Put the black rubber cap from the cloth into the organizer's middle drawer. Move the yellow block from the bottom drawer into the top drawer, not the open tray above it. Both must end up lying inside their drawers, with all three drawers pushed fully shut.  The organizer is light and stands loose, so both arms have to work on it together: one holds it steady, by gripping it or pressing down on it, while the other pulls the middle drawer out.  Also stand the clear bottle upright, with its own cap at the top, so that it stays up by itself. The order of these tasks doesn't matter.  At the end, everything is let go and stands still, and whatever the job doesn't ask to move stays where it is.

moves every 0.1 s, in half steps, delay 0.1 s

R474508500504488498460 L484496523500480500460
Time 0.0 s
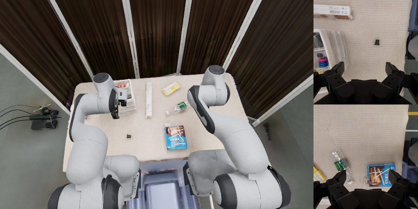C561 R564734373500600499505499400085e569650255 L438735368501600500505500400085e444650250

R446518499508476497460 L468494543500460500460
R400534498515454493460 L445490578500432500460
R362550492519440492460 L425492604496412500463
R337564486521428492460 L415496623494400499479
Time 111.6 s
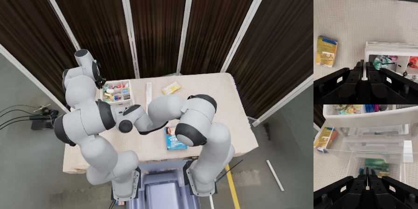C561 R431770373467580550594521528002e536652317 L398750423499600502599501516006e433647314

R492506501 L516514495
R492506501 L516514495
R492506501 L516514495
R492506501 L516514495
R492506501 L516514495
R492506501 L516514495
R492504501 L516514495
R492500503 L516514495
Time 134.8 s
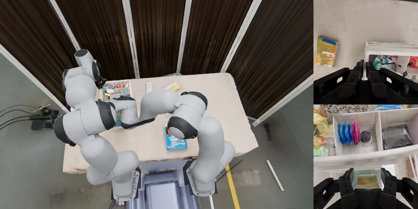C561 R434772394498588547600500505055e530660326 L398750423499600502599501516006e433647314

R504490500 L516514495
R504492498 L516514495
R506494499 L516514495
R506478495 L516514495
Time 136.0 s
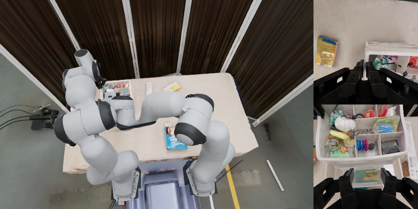C561 R430754387494586551600502508055e535653318 L398750423499600502599501516006e433647314

R508540406498490496500 L516514495
R511562443 L516514495
R510576473 L516514495
R506570499 L516514495
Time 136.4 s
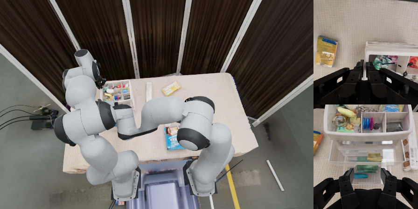C561 R430758374494586551599499513055e535652314 L398750423499600502599501516006e433647314

R499562514 L516514495
R494546528 L516514495
R487530533 L516514495
R483518541500500504500 L516514495
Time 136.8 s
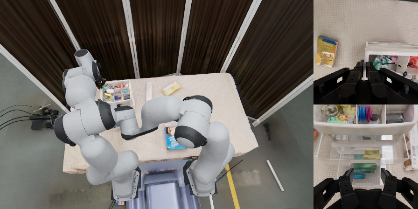C561 R432765376495586551599498513055e533653316 L398750423499600502599501516006e433647314

R476514548504498504500 L516514495
R475514554508498505500 L516514495
R475516558507498507500 L516514495
R475518554507500507500 L516514495
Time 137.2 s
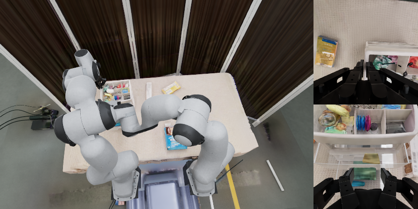C561 R432765383494584554599498513055e532655318 L398750423499600502599501516006e433647314

R476518550506500504500 L516514495
R476518542 L516514495
R475516534 L516514495
R477516530 L516514495
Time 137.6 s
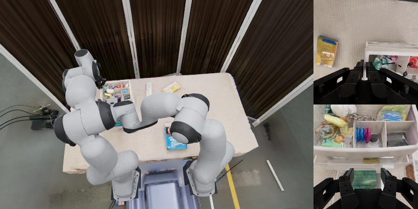C561 R431766390494582558599499513055e531656321 L398750423499600502599501516006e433647314

R478516528 L516514495
R480516526 L516514495
R480516524 L516514495
R482514523 L516514495
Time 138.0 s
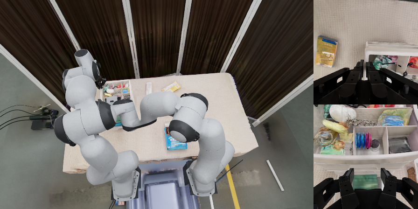C561 R430766393494581558599500512055e530658322 L398750423499600502599501516006e433647314

R482514523 L516514495
R484514519496494500500 L516514495
R485514515496494500500 L516514495
R485514511496494502500 L516514495
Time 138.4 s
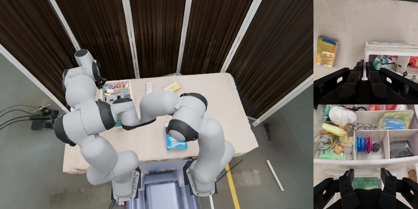C561 R429766395494581558599499512055e529658323 L398750423499600502599501516006e433647314

R485514511 L516514495
R485514511 L516514495
R487514509 L516514495
R491512509 L516514495
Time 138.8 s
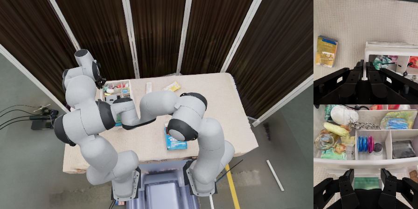C561 R429766395492581557599500513055e529659324 L398750423499600502599501516006e433647314

R493510509 L516514495
R495506508 L516514495
R496504506 L517514493
R498502504 L517514493
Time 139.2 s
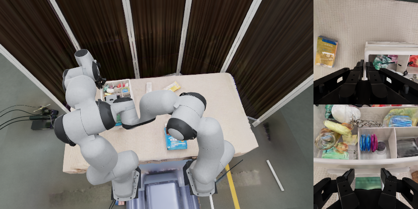C561 R428768396492582557599500514055e529660325 L398750423499600502599501516005e433647314

L517514493494498498495
L517514493494498498495
R498500504 L517514493494498498495
R498500506 L517514493494498498495
R497500508 L517514493494498498495
R497500510 L517514493494498498495
R497500510 L517514493494498498495
R497498508 L517514493494498498495
R497498508 L517514493494498498495
R497498508 L517514493494498498495
R497498508 L517514493494498498495
R497500508 L517514493494498498495
R497500508 L517514493494498498495
R497498508 L517514493494498498495
R497498508 L517514493494498498495
R497500508 L517514493494498498495
R497500508 L517514493494498498495
R497498508 L517514493494498498495
R497498508 L517514493494498498495
R498500506 L517514493494498498495
R498500502 L517514493494498498495
R499500494 L517514493494498498495
R501500488 L517514493494498498495
R503500464 L517514493494498498495
R507498440 L517514493494498498495
R513512413 L517514493494498498495
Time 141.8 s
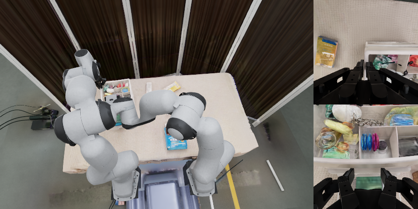C561 R427768396491582556599501515055e528660325 L398750423499600502599501516005e433647314

R521528391496502498500 L517514493494498498495
R533550368494504498500 L517514493494498498495
R542562357494504498500 L517514493494498498495
R548570354494504498500 L517514493494498498495
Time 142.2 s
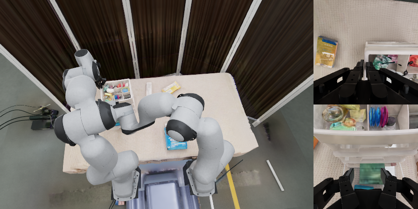C561 R426774384491584553599501515055e527660323 L398750423499600502599501516005e433647314

R548570354494504498500 L517514493494498498495
R546570379496504498500 L517514493494498498495
R540568405 L517514493494498498495
R533570443 L517514493494498498495
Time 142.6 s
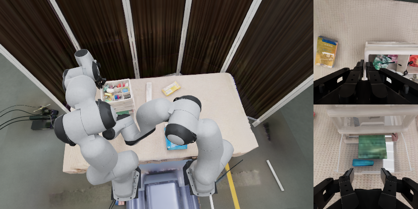C561 R429785365492587549599500515055e525660321 L398750423499600502599501516005e433647314

R527576466 L517514493494498498495
R521562492 L517514493494498498495
R515544507 L517514493494498498495
R508520521 L517514493494498498495
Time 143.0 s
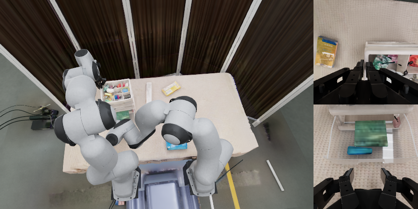C561 R432796362493587549599500515055e521663322 L398750423499600502599501516005e433647314

R500502528 L517514493494498498495
R497494534 L517514493494498498495
R497494538 L517514493494498498495
R496494542506498501500 L517514493494498498495
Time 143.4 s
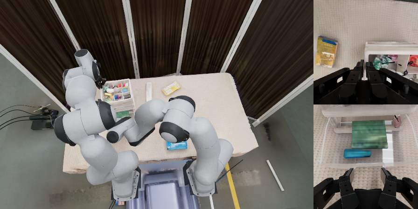C561 R431798367493587549599500513055e520666325 L398750423499600502599501516005e433647314

R498496548508498501500 L517514493494498498495
R498498548508498501500 L517514493494498498495
R498498548508498501500 L517514493494498498495
R496498548508498501500 L517514493494498498495
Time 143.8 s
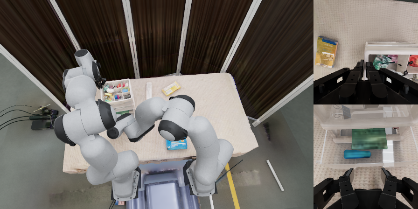C561 R430798375493586551599501513055e519668327 L398750423499600502599501516005e433647314

R496498548508498501500 L517514493494498498495
R496498548508500501500 L517514493494498498495
R498498548508500501500 L517514493494498498495
R498498544508500499500 L517514493494498498495
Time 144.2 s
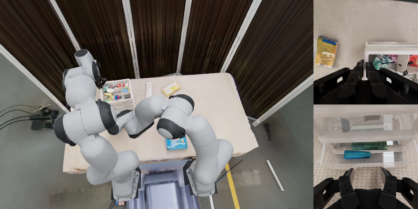C561 R429798383492584554599501513055e518670329 L398750423499600502599501516005e433647314

R499498540506498499500 L517514493494498498495
R501498532 L517514493494498498495
R502498526 L517514493494498498495
R502498520 L517514493494498498495
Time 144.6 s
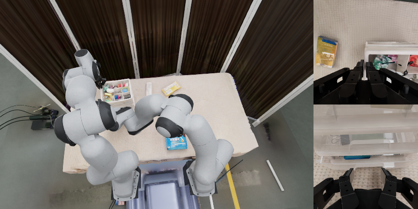C561 R428798390492583556599501513055e518673332 L398750423499600502599501516005e433647314

R505498516 L517514493494498498495
R505498512 L517514493494498498495
R505498510 L517514493494498498495
R505498508 L517514493494498498495
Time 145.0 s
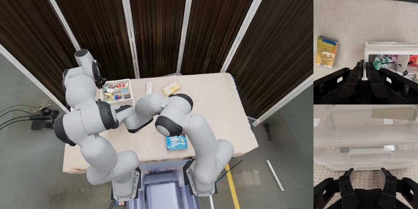C561 R427798394492582556599501514055e518674333 L398750423499600502599501516005e433647314

R505498508 L517514493494498498495
R506498504 L517514493494498498495
R506496504 L517514493494498498495
R506496504 L517514493494498498495
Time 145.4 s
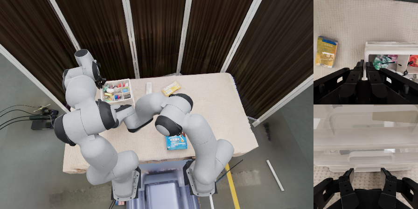C561 R427798395492582556599500514055e518674333 L398750423499600502599501516005e433647314

R506496504 L517514493494498498495
R506496504 L517514493494498498495
R506496504 L517514493494498498495
R506496504 L517514493494498498495
R506496504 L517514493494498498495
R506496504 L517514493494498498495
R506496504 L517514493494498498495
R506496504 L517514493494498498495
R506496504 L517514493494498498495
R506496504 L517514493494498498495
R505496506 L517514493494498498495
R505496508 L517514493494498498495
R505496510 L517514493494498498495
R505496512 L517514493494498498495
R505496510 L517514493494498498495
R503496510 L517514491494498498495
R503496510 L517514491
R503496510 L517514491
R503496510 L517514491
R503496510 L517514491
R503496510 L517514491
R503496508 L517514491
R503496508 L517514491
R503496508 L517514491
R503496508 L517514491
R503496508 L517514491
R503496508 L517514491
R503496506502502500531 L508506495494500498519
R504496502502502500531 L500498500494500498519
R504496494502502500530 L500498500494500498519
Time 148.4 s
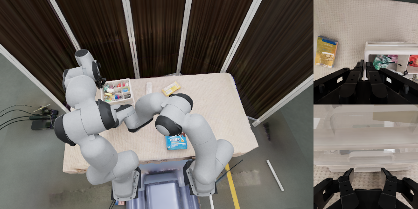C561 R428799396492582556599500514062e518674334 L398750423499600502599501517011e433647314

R500496480502502502517 L500492502496500498506
R496494450 L500464502
R498494424 L500446502
R515480415500504502500 L498420502
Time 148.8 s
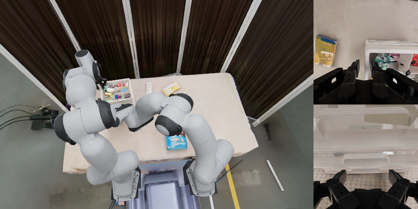C561 R429799397493582557599499514085e518674333 L398751423499600500599501517024e432648315

R533466414500508502500 L496396502
R568432425498518502500 L482378496
R598402436498528502500 L471368492
R628376438496536502500 L469380485
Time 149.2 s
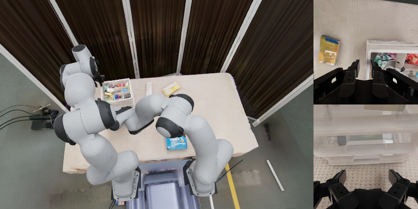C561 R431796391493582556599501510085e520670330 L396743424499600499598501518024e432648315

R648360436496542502500 L471398484
R666360436494546501500 L483426485
R678368435494548501500 L495448486
R695404450492552501500 L501460486
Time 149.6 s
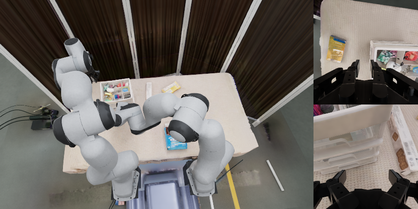C561 R447777388503584554599504489085e532656321 L391733424499600500598501519024e432647313

R707436467492558499500 L505464486
R714484490490562499500 L505462486
R712520506490566501500 L505462486
R707544515490568503500 L503464488
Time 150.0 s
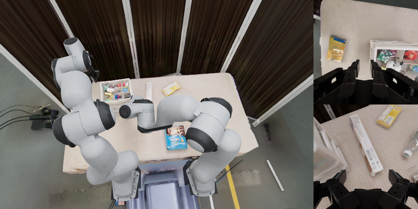C561 R474767390517586548592504461085e546647310 L392732424499600499598501518024e432647313

R701554517490570505500 L501472490
R691554516490570505500 L503484492
R683550517489570507500 L502496496
R661546514491566507500 L504506500
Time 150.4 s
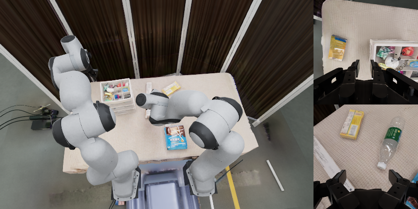C561 R505773399531588536573502432085e552646311 L391727422500600500599500517024e433646311

R646546510491560507500 L502510500
R608542501493548507500 L500510500
R577540492493540507500 L498508500
R534532481496526506500 L498506502
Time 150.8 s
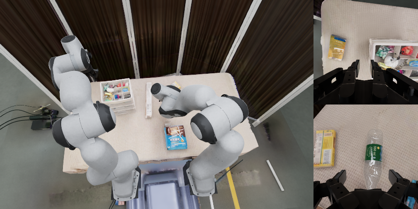C561 R530777406538590523551500414085e555646315 L392728422500600500599500517024e433646310

R504522474498516504500 L498504504
R484516473500508504500 L498502506
R478512472500506504500 L498502506
R480512472 L498502506
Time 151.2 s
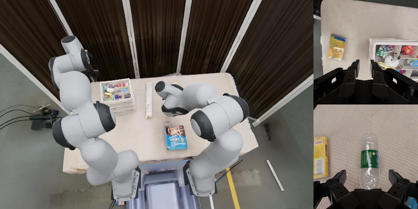C561 R535779407538590519545500411085e556647317 L392728422500600499599500517024e433646310

R480512472 L498502506
R484512475 L498502506
R490510477 L499502506
R497506484 L500500504
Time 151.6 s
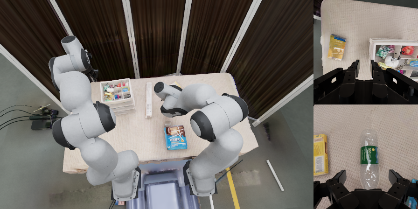C561 R532780405538591519543501410085e555647317 L392728422500600500599500517024e433646311

R503502492
R504498498
R502496500
R502496502
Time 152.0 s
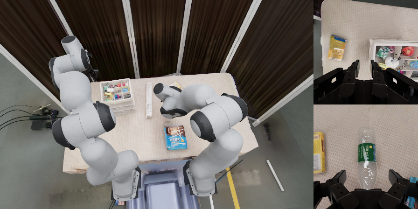C561 R532781403538591518543500409085e555647317 L392728422500600500599500517024e433646311

R502496502
R504496500
R504496500
R504496500
R504496500
R502496500
R502496500
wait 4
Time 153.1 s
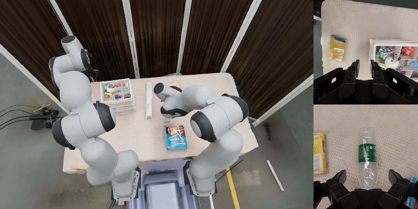C561 R532781403537591518542501409085e555646316 L392728422500600500599500517024e433646311

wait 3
R508518505
R517536509
R525556516
R530574523
R530582525
R526584524
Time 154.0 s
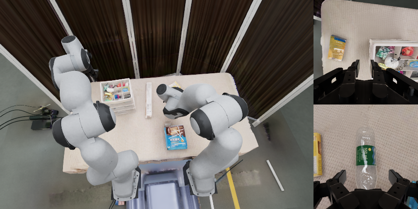C561 R536786404536591518543501410085e555647319 L392728422500600500599500517024e433646311

R522580524
R518574528
R516566529
R513562533
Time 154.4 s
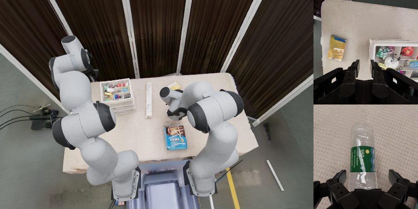C561 R540796404536592517543500410085e554651326 L392728422500600500599500517024e433646311

R507546533
R501532530
R495522530
R494514528
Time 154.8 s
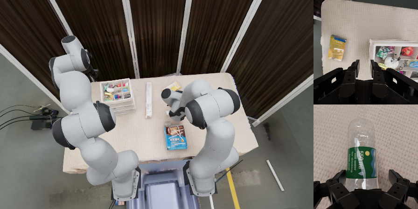C561 R542801405536592516542499409085e553653330 L392728422500600500599500517024e433646311

R494514526
R496514524
R496516520
R497514514
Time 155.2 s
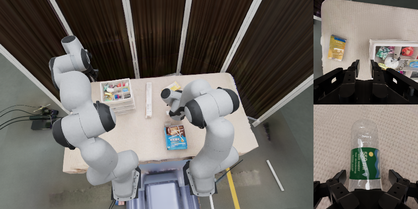C561 R542801407537591518543500410085e552654331 L392728422500600500599500517024e433646311

R497510508
R498504504
hold
R500492498
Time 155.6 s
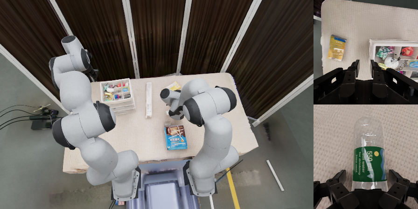C561 R542803408537591518543500410085e551656334 L392728422500600500599500517024e433646311

R500492496
R500492496
R500492496
R500492496
R500492496
R500492496
R502494494
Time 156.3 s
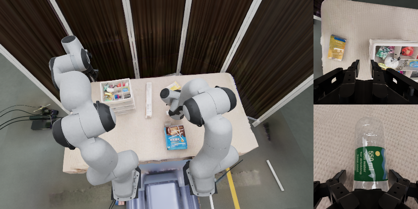C561 R541803409537591518543501410085e551656334 L392728422500600500599500517024e433646311

R503498492
R505500492
R505500490
R505500492
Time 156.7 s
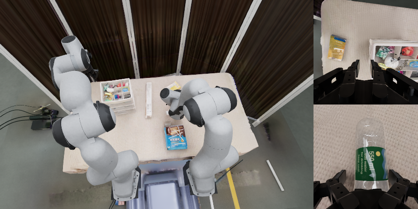C561 R541802409537591519543501410085e551655333 L392728422500600500599500517024e433646311

R502500494
hold
hold
hold
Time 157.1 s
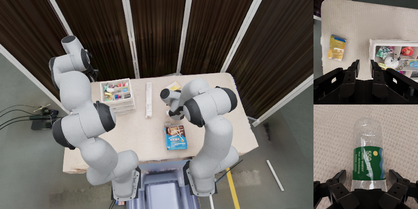C561 R542802408537591518543501410085e552655333 L392728422500600500599500517024e433646311

hold
R502500502500500500460
R500500502500500500460
R500500502500500500460
R500500502500500500460
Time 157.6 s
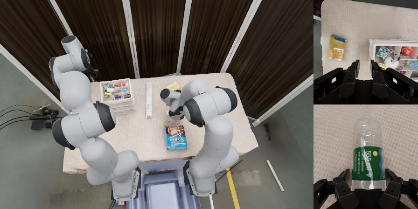C561 R542802408537591518543501410064e552655333 L392728422500600500599500517024e433646311

R500500500500500500460
R500502500498500500460
R500502500498500500460
hold
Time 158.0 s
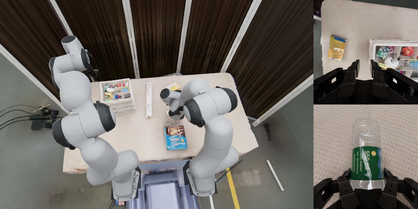C561 R542802408537591518543500410058e552655333 L392728422500600500599500517024e433646311

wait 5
R500486502
R500470502500498500490
R498446502499500506490
R498428502499502512490
R498426498494510526490
